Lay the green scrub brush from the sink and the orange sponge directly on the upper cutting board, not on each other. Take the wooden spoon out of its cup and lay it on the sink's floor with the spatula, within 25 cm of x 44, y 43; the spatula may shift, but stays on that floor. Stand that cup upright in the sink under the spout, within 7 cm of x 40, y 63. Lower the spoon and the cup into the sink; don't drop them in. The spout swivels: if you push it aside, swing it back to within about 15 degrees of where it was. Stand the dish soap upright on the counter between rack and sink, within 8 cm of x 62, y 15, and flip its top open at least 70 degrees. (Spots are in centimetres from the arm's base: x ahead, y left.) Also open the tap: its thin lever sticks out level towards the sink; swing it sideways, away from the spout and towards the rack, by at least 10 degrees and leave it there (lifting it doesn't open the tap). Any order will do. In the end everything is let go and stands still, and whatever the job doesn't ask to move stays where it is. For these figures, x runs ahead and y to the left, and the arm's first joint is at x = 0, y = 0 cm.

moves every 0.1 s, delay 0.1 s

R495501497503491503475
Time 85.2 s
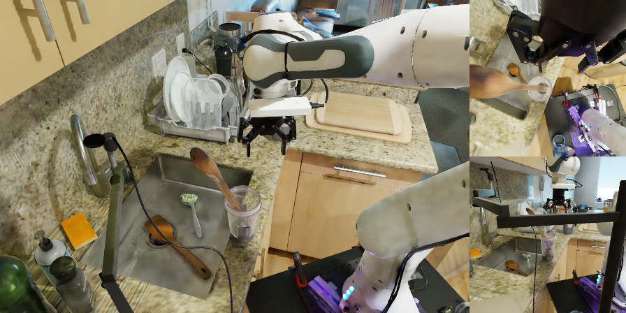C539 R520640416500598481401498490085e595553337

R490501495507483506475
R485502492510475509478
R485502489512472511488
R486501488512470512500
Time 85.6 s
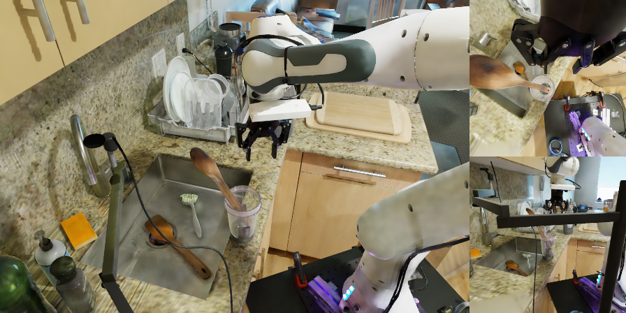C539 R516640415497599486403494475062e597554337

R487500487513470512500
R487500487512470513500
R487499487512470513500
R487500488511470513500
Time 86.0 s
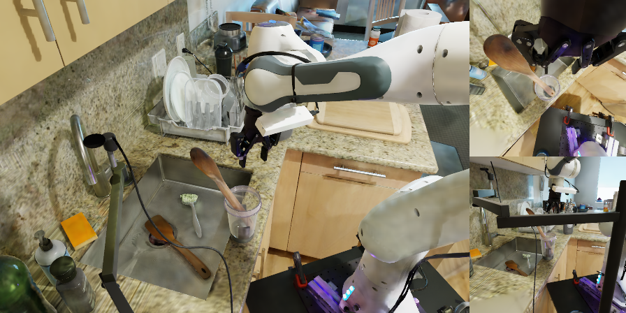C539 R510641412491599496416490446060e602556333

R487500488511470513500
R486500488511470514500
R486500487511469514500
R486500487511469514500
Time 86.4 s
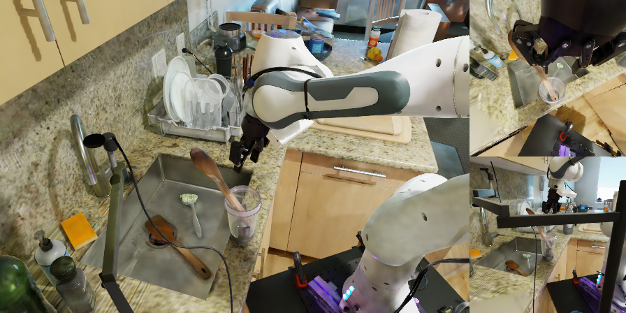C539 R505642410480598503438489423060e609558331

R486499487511470513500
R485499487511470513500
R485499487511470513500
R485499487511469513500
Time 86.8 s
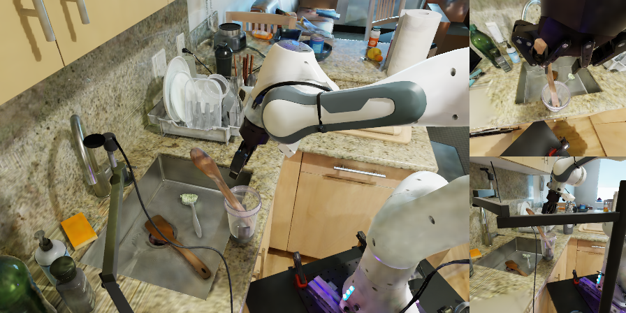C539 R500642407468595505465493407060e615559333

R485499487511469513500
R490499490507478510500
R495498493504487507500
R499497497502493505500
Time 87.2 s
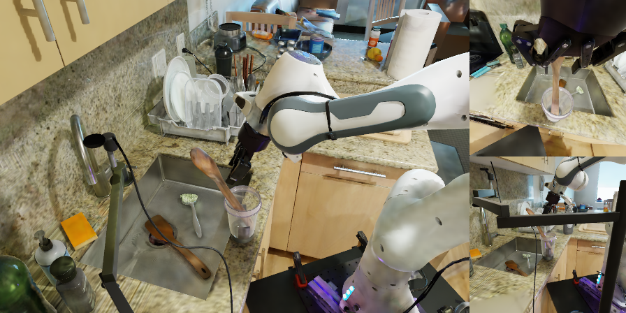C539 R496643404458591504490500400060e620559337

R500496498501496504500
R500495498501497504500
R500495498500498503500
R500496498500499503500
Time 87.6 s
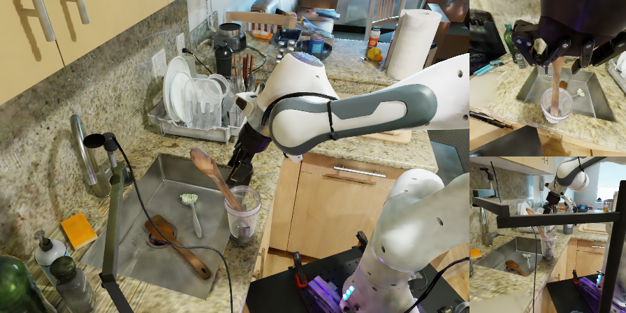C539 R496643404456590504494501400060e621560337

R501498499
R500499499
hold
hold
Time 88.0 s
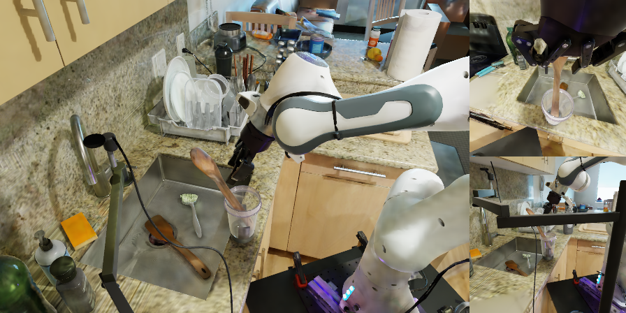C539 R496642403454589504495501400060e623560337

hold
hold
R493511502500502499500
R487521502500504499500
R482530502500505499500
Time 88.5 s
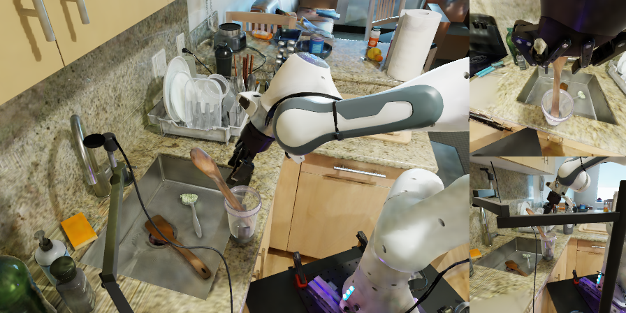C539 R495643403454589504494502400060e622560337

R478536502500506498500
R479533502499505498500
R481529501499504498500
R486519501499503498500
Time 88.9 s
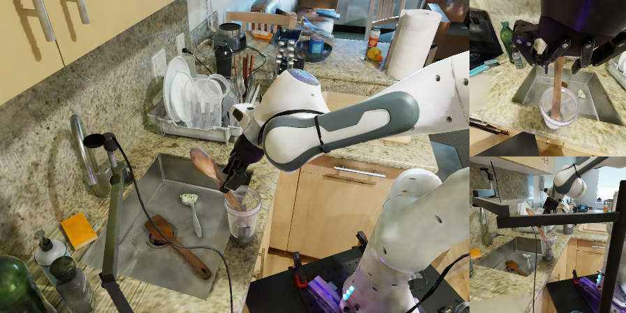C539 R491651404454588506492503400060e616557341

R490511500499503499500
R492504499
R493501498
R494500498
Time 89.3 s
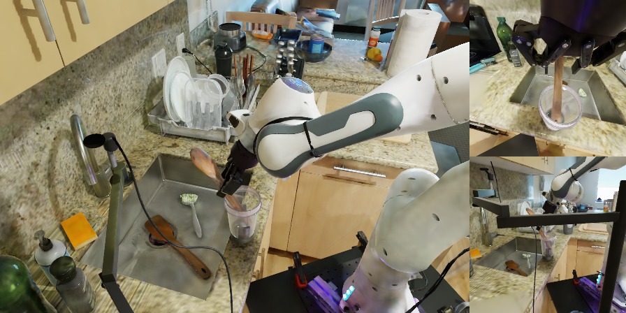C539 R490655405454589507491503400060e612555344

R494500498
R494500498
R495500500
R496500501
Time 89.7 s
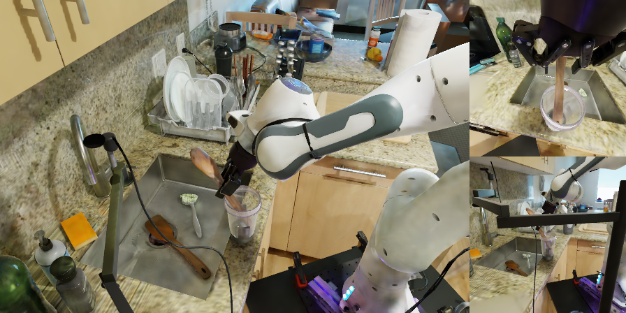C539 R489655404454589507489502401060e612555344

R498500502
R499500502
hold
R501500502
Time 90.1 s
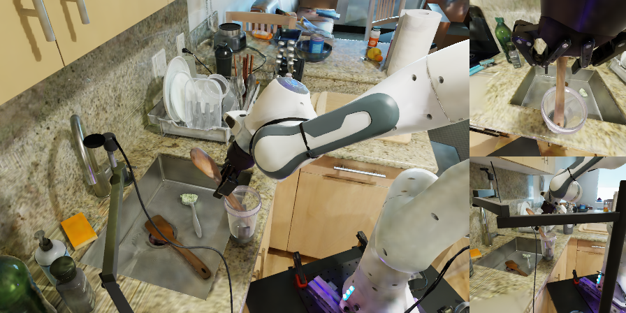C539 R488655404455589507489502401060e611554344

R502500501
R502500501
R502500501
R502500501
R502500501
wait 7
R501500500500499499460
R501500500500499499460
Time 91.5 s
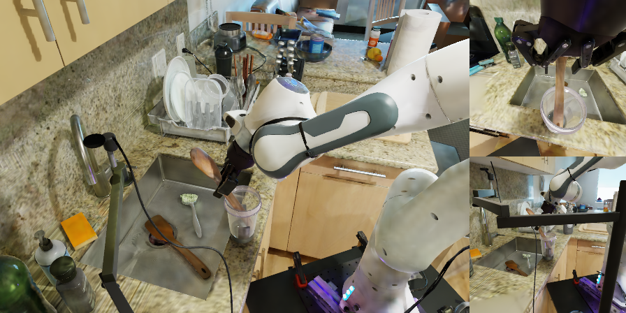C539 R488655404455589507488501401059e611554344

R501500500500499499460
R501500500500499499460
R501500499500499499462
R501500499500499499472
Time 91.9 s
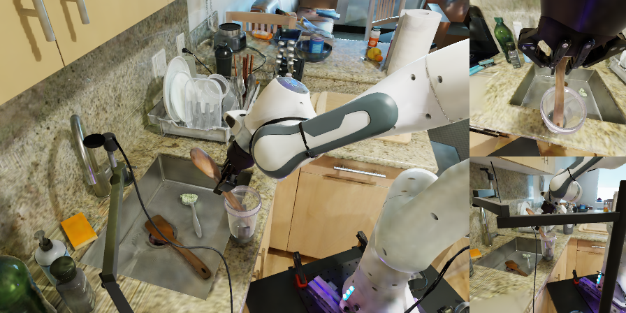C539 R488655404455589507488502401028e611554344

R501500499500499499473
R501500500500499500473
R501500500500499500473
hold
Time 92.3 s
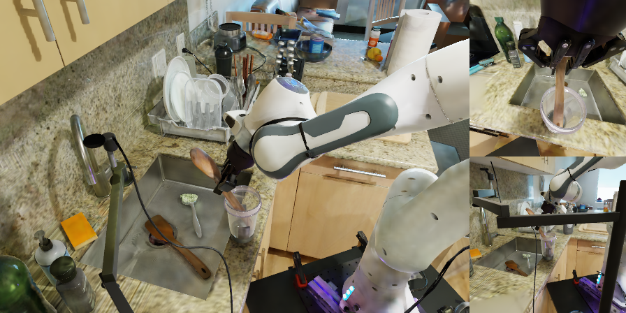C539 R488655404455589507489502401028e610554344

hold
hold
hold
R496474500
R491449501
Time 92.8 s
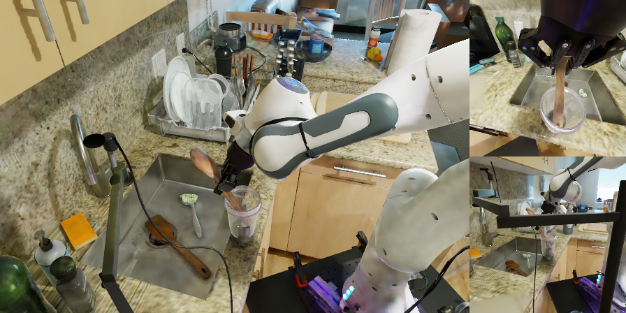C539 R488655404455589507490502401028e611554344

R486425502
R482411502
R481408500500503501490
R479409500499504500490
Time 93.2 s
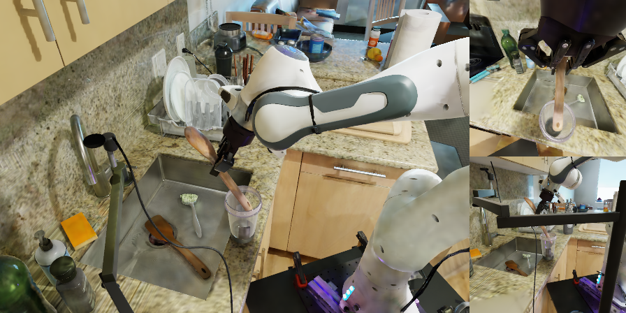C539 R486636405455589506492502400028e614556340

R478430508497512498490
R477449516495520496490
R478478524494527494490
R477499529492531492490
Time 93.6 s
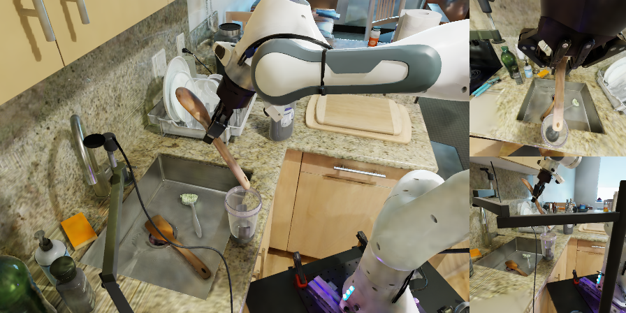C539 R483614407456590509482501402028e613557337

R476511531492532492490
R475514531491533492490
R475513530491533493490
R475512529491533493490
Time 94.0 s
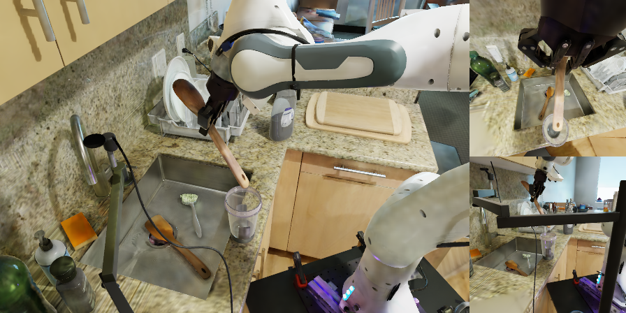C539 R481616416468594515453498412028e602554339

R474511529491533494490
R474511529491533494490
R474511528491533494490
R473511528492533494490
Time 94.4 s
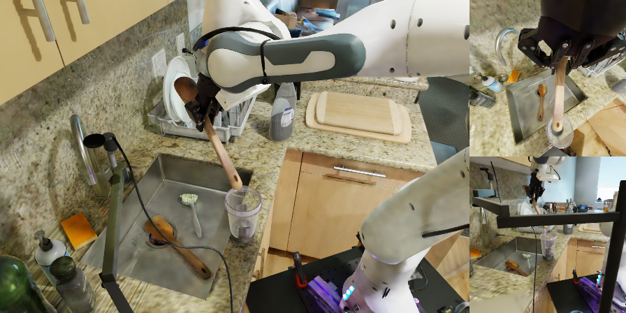C539 R480619425480597517428497431028e592551346

R473515528491533494490
R472518528491533494490
R476538525488529495490
R479556523486526495490
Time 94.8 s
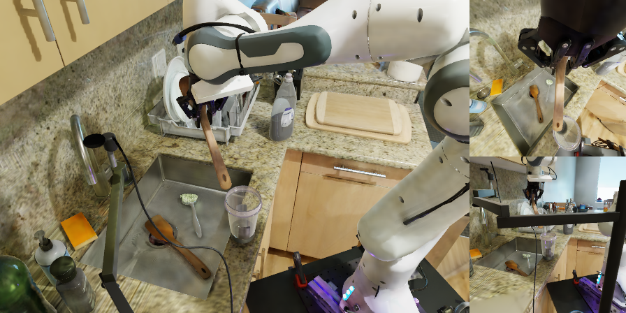C539 R478624433493599514410500457028e582551356

R484574516485519496490
R487583511485514497490
R488587506486510498490
R489589505487509500490
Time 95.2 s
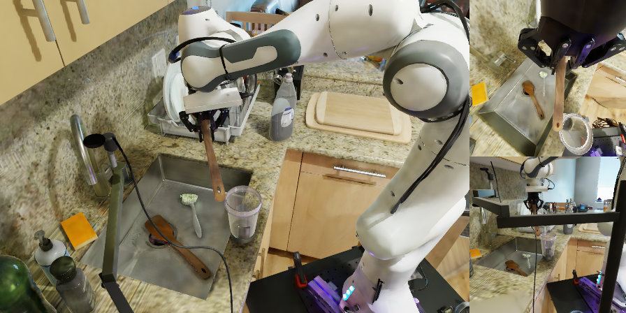C539 R479643439502600501403502474028e574552370

R490591503487509501490
R492592502487509501490
R492592501486509502490
R491592500486509502490
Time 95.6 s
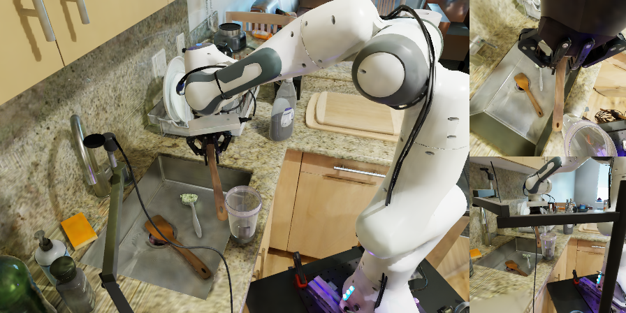C539 R482668442505599488402503479028e568557384

R490592500486509502490
R490592500486509502490
R489592501486508502490
R488592502486508502490
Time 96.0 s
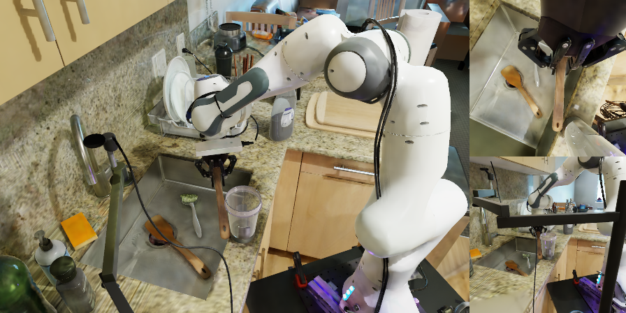C539 R486694443507597475401503486028e562565399

R487593503486507502490
R486594504486507503490
R483582502490506503490
R480569501493505503490
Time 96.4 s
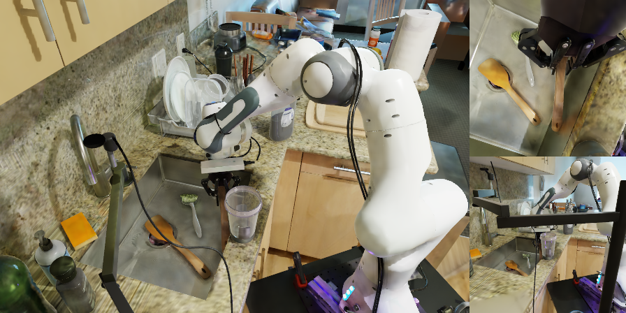C539 R490718445507592462400504491027e557579413

R478552499497504503490
R477538497499503504490
R479528497500502503490
R481524496501501503490
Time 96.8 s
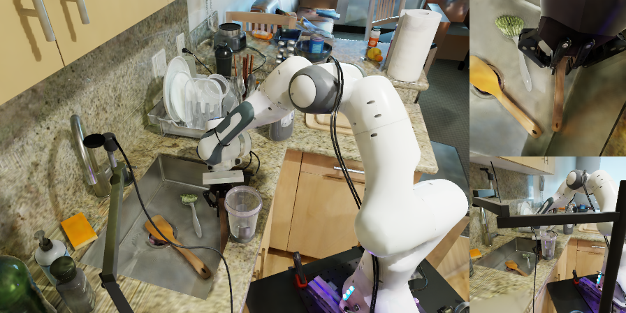C539 R489732446505590458400502493027e554589420

R482519496
R483516496
R484514496
R485512496
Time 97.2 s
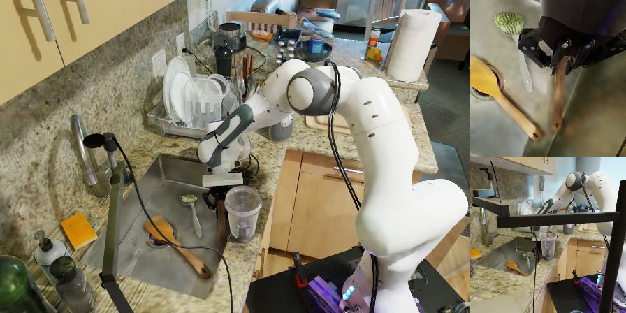C539 R488734446504590457400501493027e553592421

R485512496
R487511495
R491508496
R495505498
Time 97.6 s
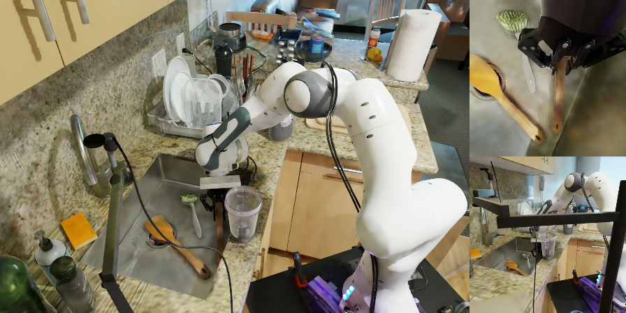C539 R485737445503591459400500493027e551593421

R498502500
R501499501
R501498501
R501498501
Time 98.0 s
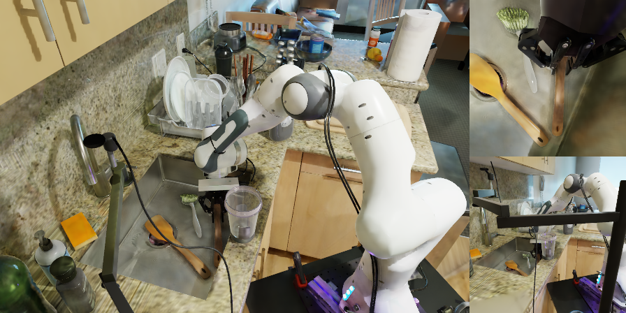C539 R484738445503591459400500494027e550594421

R501498500
R501498499
R501498499
R501498499
R501498499
R501498499
R501498499
R501498499
R501498499
R501498498
R501498498
R501498498
R501498498
R501498498
R501499498
R502499499
R502499499
R502499499
R502492499499500499515
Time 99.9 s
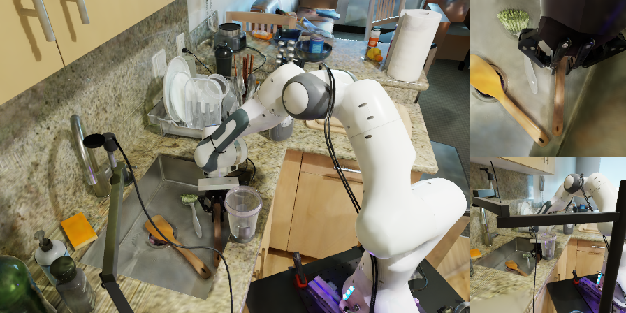C539 R484738445502591459400500494027e551594421

R502485499499500499515
R499460499500499500515
R496437499501498501508
R480435498506491504500
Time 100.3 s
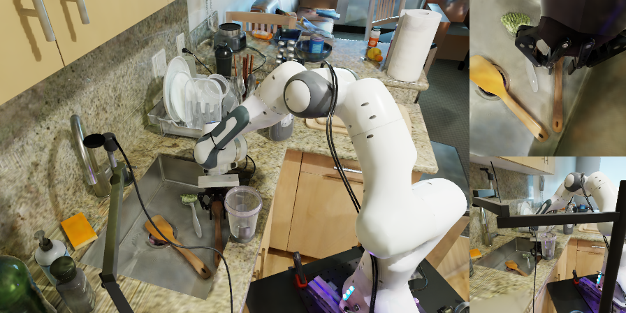C539 R484733445502591458400500493042e551591420

R466442496511485507500
R455458493515478509500
R450472493517474510500
R446482496519473511500
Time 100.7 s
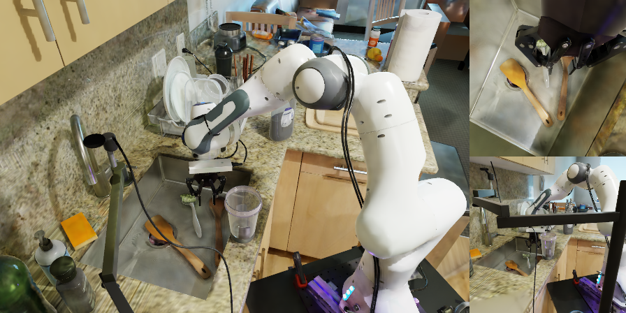C539 R473714444501594466402494480042e553581413

R444485499520472512500
R444485502520472513500
R442483504519472513500
R441481505519472513500
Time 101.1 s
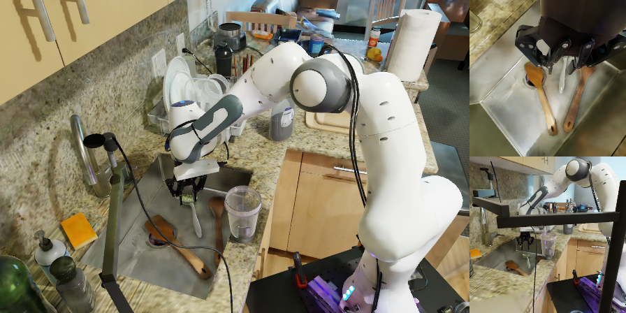C539 R457708441496598483412489455042e549579407

R438480506519472513500
R436480505519472514500
R435480504519472514500
R435480504519472513500
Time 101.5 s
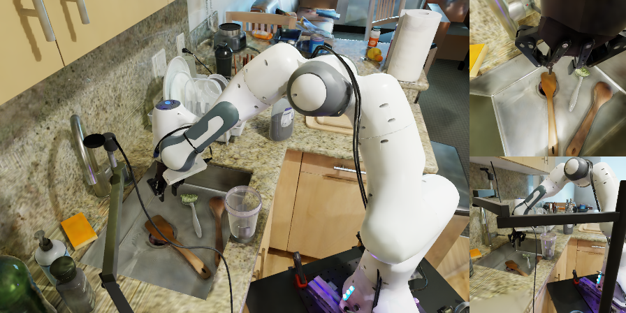C539 R441701441486599498428488432042e545578403

R434481504519472513500
R431484508518473512500
R428487512517474512500
R433496522513481509500
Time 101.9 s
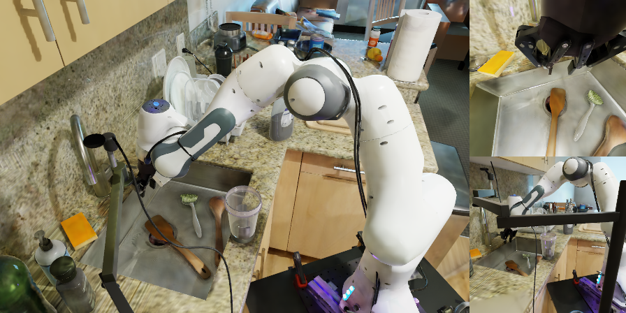C539 R425693439474596509449494414042e542579400

R438503530509488506500
R451509539506493504500
R463512544504495502500
R477513545504496501500
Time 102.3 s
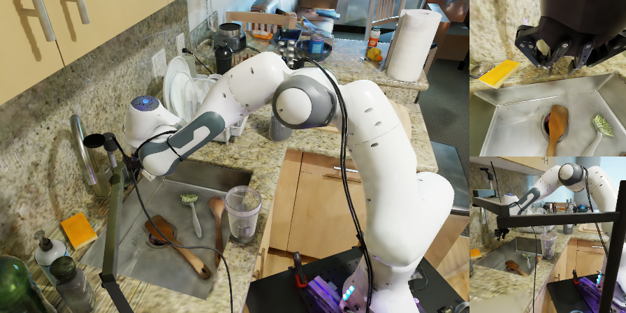C539 R412690445466593513458497409042e537586402

R487512545503497500500
R492510538502497500500
R495509532502497500500
R494508522
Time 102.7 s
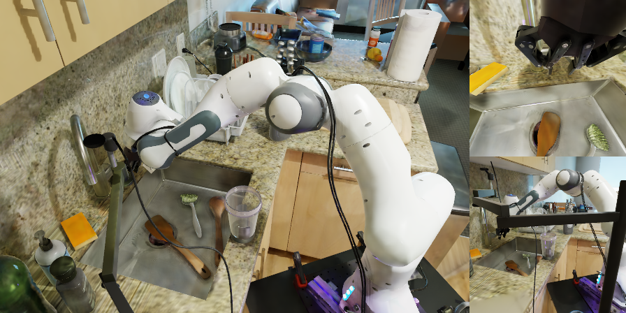C539 R410691456466593514459499409042e536591406

R493508515
R492507509
R491506507
R490506506
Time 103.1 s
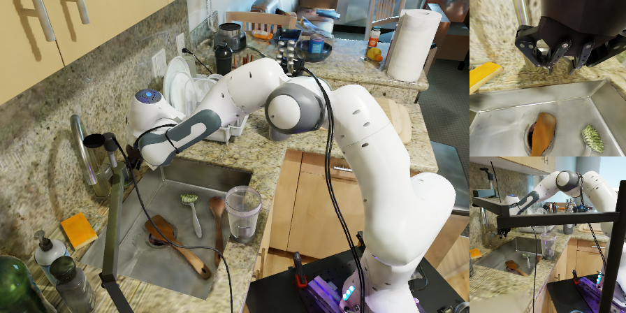C539 R411691459466593515459499409042e536592407

R490506506
R490505505
R491503504
R493500503
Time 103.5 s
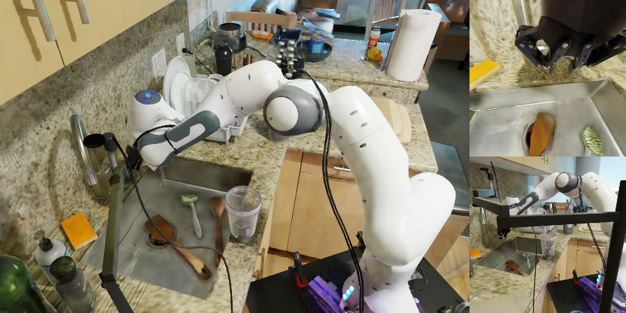C539 R410693460466593514461500408042e535594408

R495498501
R497497500
R500497500
R502498500
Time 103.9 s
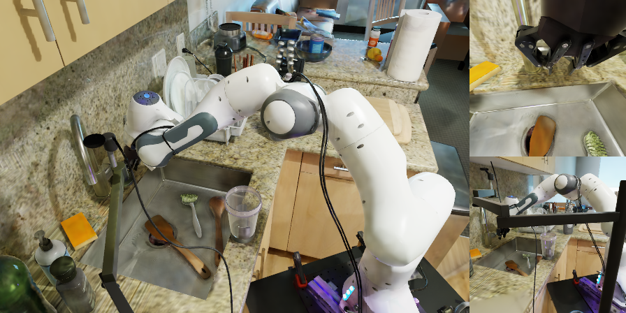C539 R408693460465593514462500408042e534596408

R504500500
R504500500
R504500500
R504500500
R504500500
R504500500
R503500500
R503500500
R503500500
R503500500
R503499500
R502499499
R502499499
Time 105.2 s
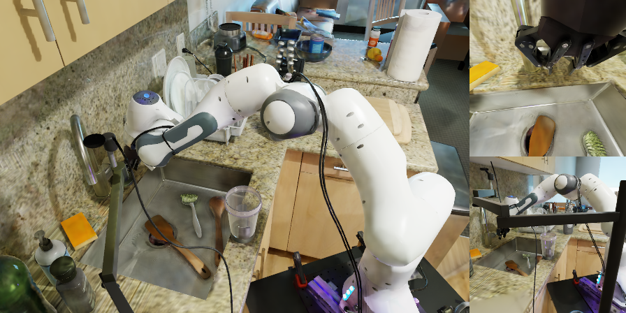C539 R408693461465593514462500408042e534596408

R501498499
R501499499
hold
hold
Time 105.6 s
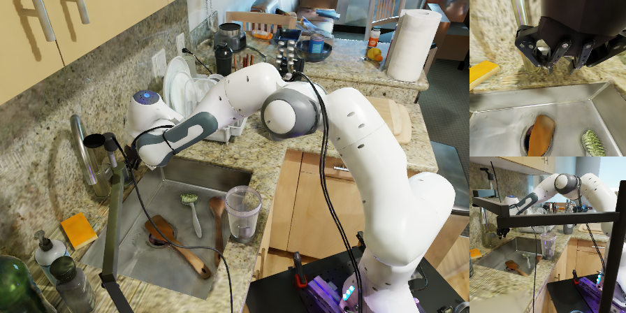C539 R409693461466593515462500408042e534596408

hold
hold
R498500499
R509497485501503503540
R521495472503506506540
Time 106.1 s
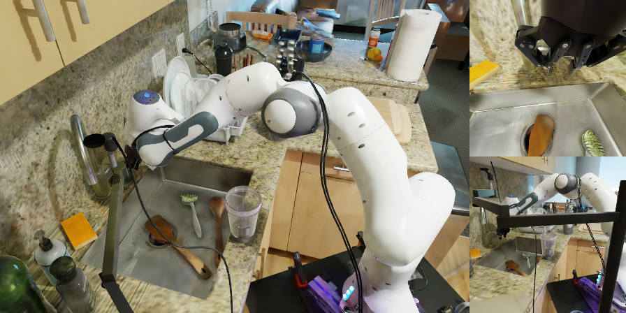C539 R409693461466593515462500408043e535594407

R520491451505508508540
R519489436507509509531
R511486423508509509523
R504485416507510509514
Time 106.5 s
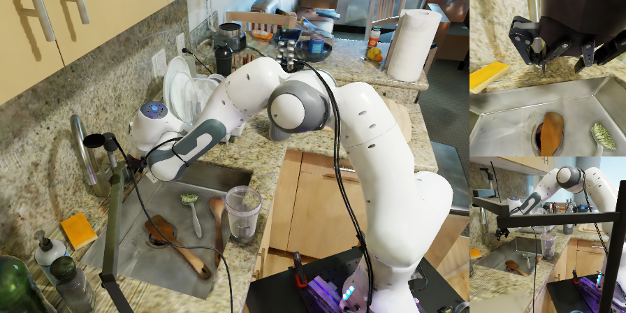C539 R412692449459589521455500411076e536586400

R500484415507510510505
R497484416507509510500
R495486417507509511500
R493487417506508511500
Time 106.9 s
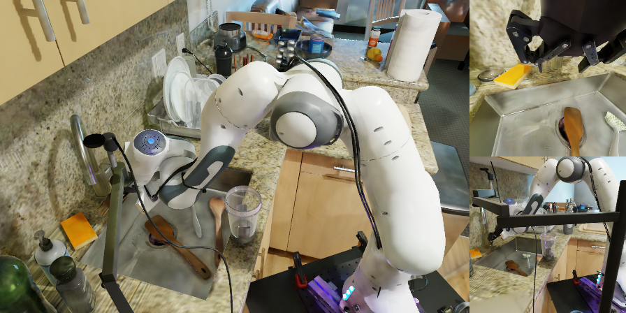C539 R411688425455583532445502416085e534577380

R484491420506508512500
R475495424507508512500
R455505454506507510500
R438516484507505508500
